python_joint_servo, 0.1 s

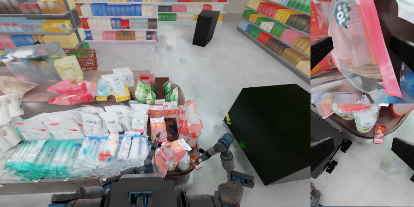R joints 142 -48 -94 -116 72 141 2, 337 -405 447, 21 6 -98, 59 -80 7, 93. L joints -104 -112 157 -60 55 51 16, 616 -115 321, 85 -30 -44, -42 14 -90, 93. Camera -91 -35 1520, 70 -3 -72, -4 -100 1
right.servo_j([2.483, -0.832, -1.640, -2.029, 1.248, 2.453, 0.027])
right.gripper.move(0.093)
left.servo_j([-1.817, -1.959, 2.731, -1.042, 0.968, 0.888, 0.277])
left.gripper.move(0.093)

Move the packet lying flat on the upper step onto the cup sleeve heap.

left.servo_j([-1.801, -1.964, 2.699, -0.989, 1.124, 0.828, 0.178])
